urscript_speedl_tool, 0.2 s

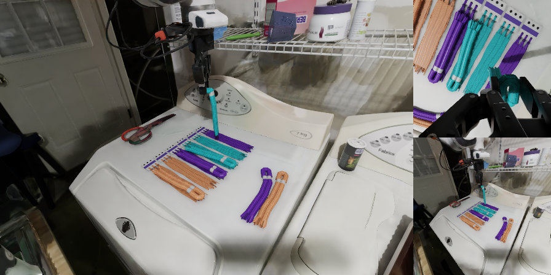R -27 234 609, -1 100 -1, 21 2 98, 30. Camera 446, -5 57 82, 100 8 0

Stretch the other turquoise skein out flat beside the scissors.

speedl(in_tool([0.156, 0.236, -0.001, -0.03, 0.01, -1.72]), a=5)
rq_move(255)
